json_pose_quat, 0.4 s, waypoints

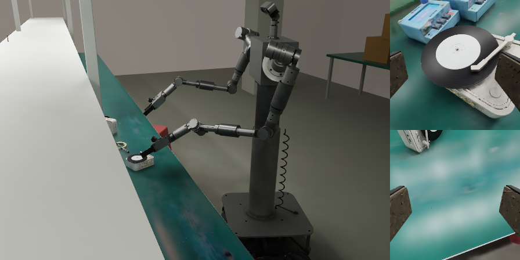R 739 -414 118, 74 -1 -67, -2 -100 0, 78. L 698 198 81, 83 -9 -55, -25 -95 -21, 78. Base. Camera 541 1928 835, -5 -94 -34, -100 6 0
{"right": {"position": [0.739, -0.414, 0.118], "rotation": [0.001, 0.915, -0.008, 0.404], "gripper": 0.078}, "left": {"position": [0.698, 0.198, 0.081], "rotation": [0.035, -0.866, 0.161, -0.471], "gripper": 0.078}, "base": [0.000, 0.000, 0.000]}

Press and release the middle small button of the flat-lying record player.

{"left": {"position": [0.705, 0.190, 0.081], "rotation": [0.036, -0.868, 0.160, -0.469]}}
